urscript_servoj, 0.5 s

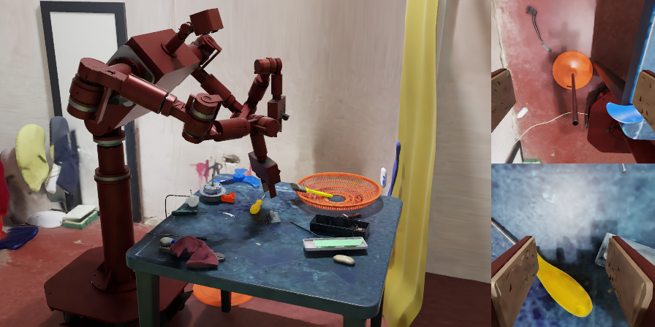R joints 21 101 8 -52 63 69 17, 437 23 75, 13 25 -96, 72 -69 -8, 42. L joints 0 75 -66 -110 -44 139 -46, 343 419 180, 2 -1 -100, 4 -100 1, 74. Camera 960 -1679 830, -32 88 -34, 94 34 0
servoj([0.3730, 1.7656, 0.1378, -0.8998, 1.1023, 1.1960, 0.2951]) # right
rq_move(111) # right
servoj([0.0054, 1.3031, -1.1590, -1.9272, -0.7635, 2.4248, -0.8107]) # left
rq_move(0) # left

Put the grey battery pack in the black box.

servoj([0.2686, 1.8193, 0.3450, -0.8496, 0.7956, 1.2892, 0.8100]) # right
rq_move(109) # right
